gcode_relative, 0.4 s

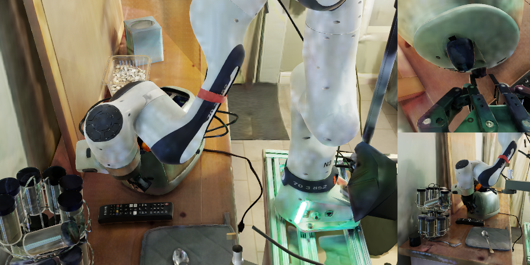R 436 92 67, 2 -50 -86, -80 51 -31, 26. Camera 213 959 874, 6 -80 -60, -100 -7 0

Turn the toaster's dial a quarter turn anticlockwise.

G91 G1 X-0.2 Y-0.2 Z-0.5 A3.8 B7.6 C4.7 S0.2
